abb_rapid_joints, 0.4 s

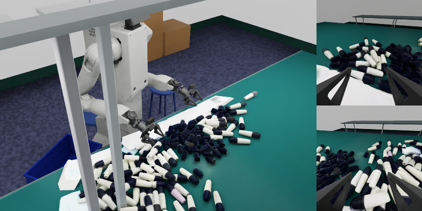R joints 30 -3 -3 127 -5 -26 -1, 454 -245 165, 95 -1 -33, -1 -100 -2, 89. L joints -30 3 3 -126 3 25 0, 453 250 156, 94 2 -33, 2 -100 -1, 89. Camera 1203 -1325 1304, -47 68 -56, 82 57 0
T_ROB_R: MoveAbsJ [30.0,-2.7,-3.2,126.8,-5.3,-25.7,-0.5], vmax, fine, tool0;
T_ROB_R: g_MoveTo 89.1;
T_ROB_L: MoveAbsJ [-29.9,3.1,2.6,-125.9,3.2,25.4,0.0], vmax, fine, tool0;
T_ROB_L: g_MoveTo 88.9;

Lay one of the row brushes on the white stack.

T_ROB_R: MoveAbsJ [29.4,-8.5,-3.8,126.4,-4.6,-26.7,4.7], vmax, fine, tool0;
